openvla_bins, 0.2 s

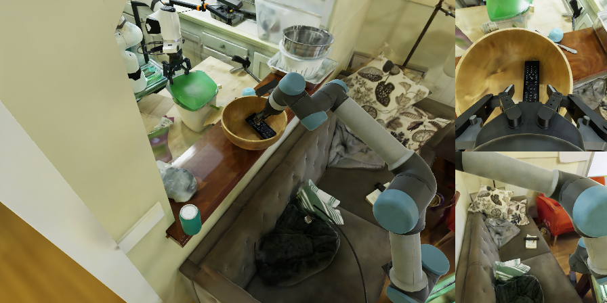R 155 -142 1185, -19 26 95, 81 -50 30, 74. Camera 1726, 0 -63 -78

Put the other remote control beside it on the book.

127 131 135 128 131 127 223
